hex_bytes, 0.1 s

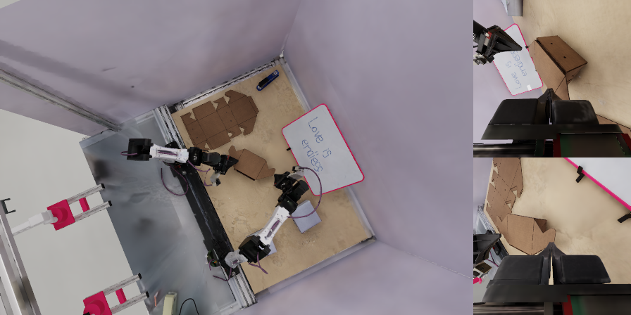R 212 1381 33, -14 67 73, 83 48 -28, 0. L -4 1380 101, 78 57 -25, -57 82 10, 0. Camera 1490, 0 100 9, 100 0 0

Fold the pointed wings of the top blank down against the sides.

7AF79F8317E58528B0FFF79783D7AB7EA86181AFFF
